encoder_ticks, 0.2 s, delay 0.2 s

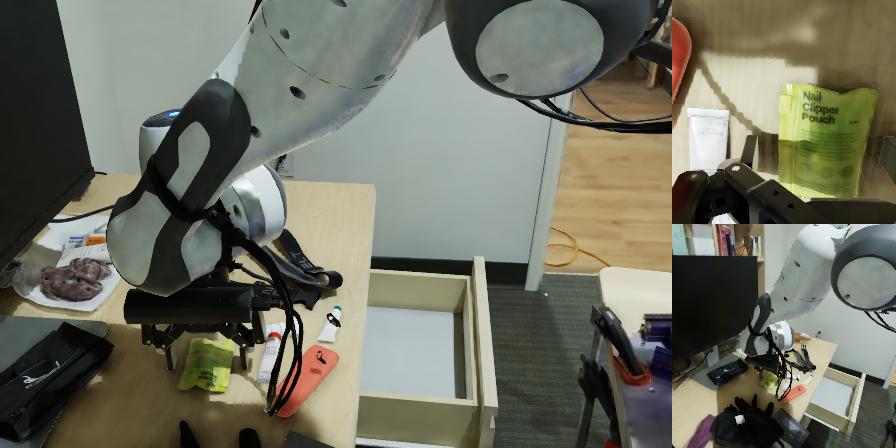R joints 22 55 -30 -101 44 144 45, 623 -75 6, -1 0 -100, 98 22 -1, 88. Camera 315 563 631, 18 -84 -51, -98 -21 0
2303,2678,1710,903,2545,3688,2559,88

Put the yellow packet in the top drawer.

2305,2674,1709,898,2545,3689,2561,33
